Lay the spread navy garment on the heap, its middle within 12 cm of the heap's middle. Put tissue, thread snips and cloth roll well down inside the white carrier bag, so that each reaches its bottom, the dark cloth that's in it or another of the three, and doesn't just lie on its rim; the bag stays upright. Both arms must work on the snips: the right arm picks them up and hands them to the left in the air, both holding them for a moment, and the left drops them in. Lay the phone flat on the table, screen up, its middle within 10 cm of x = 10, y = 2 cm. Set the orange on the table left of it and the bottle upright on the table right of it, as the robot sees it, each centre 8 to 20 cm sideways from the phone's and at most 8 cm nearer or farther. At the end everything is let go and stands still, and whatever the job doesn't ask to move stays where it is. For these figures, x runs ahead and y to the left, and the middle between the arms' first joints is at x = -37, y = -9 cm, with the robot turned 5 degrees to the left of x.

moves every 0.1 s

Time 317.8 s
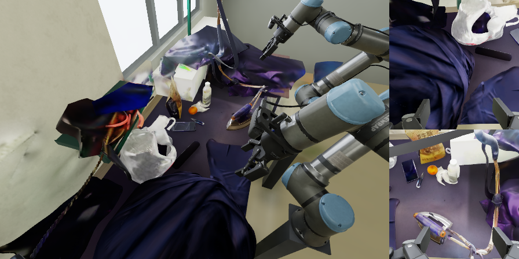C548 R591626495455588517536500593088 L531624323453587516535502594087

L499505504500502500491
L499510507499504499491
L497523517498508498492
L496533522497511497500
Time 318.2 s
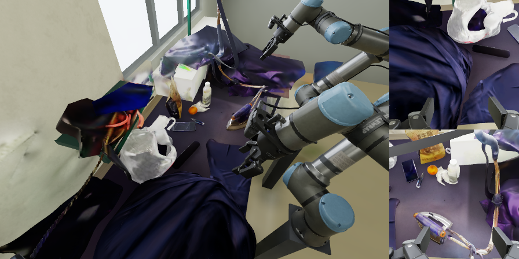C548 R591626495455588517535500593088 L530629326455588518541502591078

L495545532496515496500
L494550535495518496500
L494555539494519496500
L493555538495519496500
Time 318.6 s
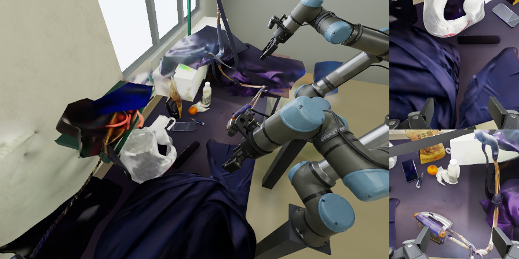C548 R591626495455588517535500593088 L528647339464591521560505580079

L494555539495519495500
L493554538495519495500
L494554538494519495500
L494555538495519496500
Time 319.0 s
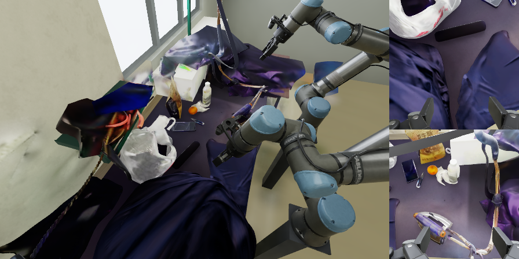C548 R591626495455588517536500593088 L526667353475594523578506563079

L494555538495519496500
L494555538495519496500
L494554538494519495500
L494555538494519495500
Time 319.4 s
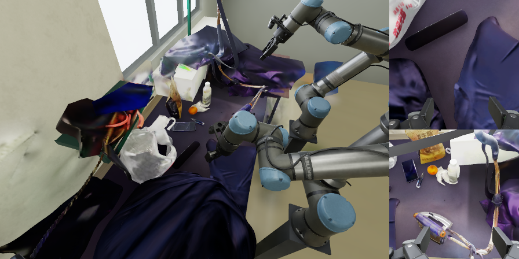C548 R591626495455588517536500593088 L524687367485597521591505542079

L493554538495519495500
L493554538495519496500
L494548534496517496500
L494542530496515497500
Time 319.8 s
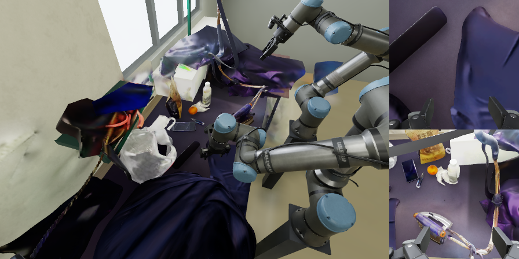C548 R591626495455588517536500593088 L522705380495598518598501520079

L495529521497511498500
L497520515498508499500
L498509506499503499500
L499504503
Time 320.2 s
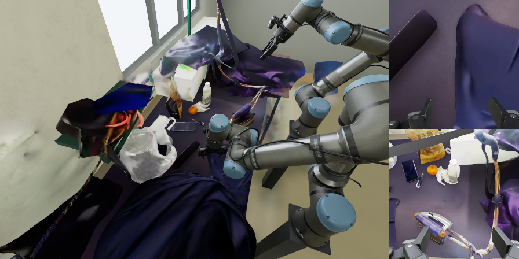C548 R591626495455588517536500593088 L521712385498599516599500512079

hold
hold
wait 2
L500504500497500500500
L500508500495501500500
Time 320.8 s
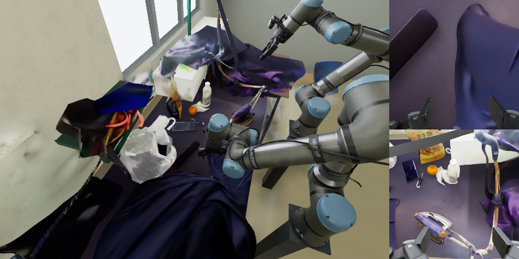C548 R591626495455588517536500593088 L520713385499599514599500512079

L501518500490501499500
L502524500487501498500
L502528501489500499500
L501527501494500500500
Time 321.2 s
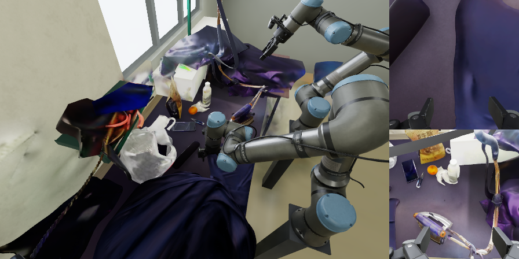C548 R591626495455588517536500593088 L521721385500600501599500511079

L500523500
L500518500
L500510499
L500504499
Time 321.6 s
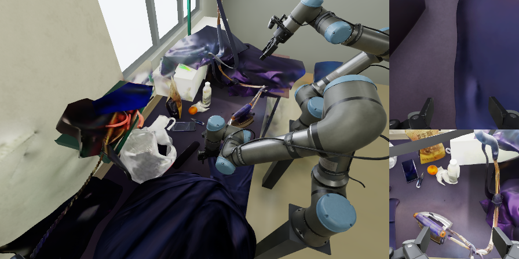C548 R591626495455588517536500593088 L521727385500600500599500511079

hold
hold
hold
L501500500500500499460
L501500500500500500460
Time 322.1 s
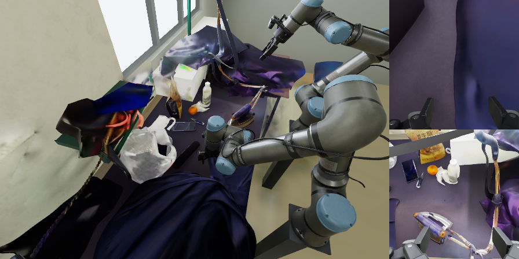C548 R591626495455588517536500593088 L521727385500600500599500511070

L500500500500500500460
L499500500500500500460
L500499500500500500460
L500500500500500500462
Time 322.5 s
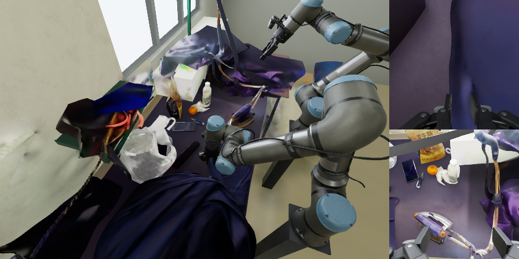C548 R591626495455588517536500593088 L521727385500600500599500511029

L501501500500500500471
L502502500500500499487
L502502500500500499490
L501501500500500499490
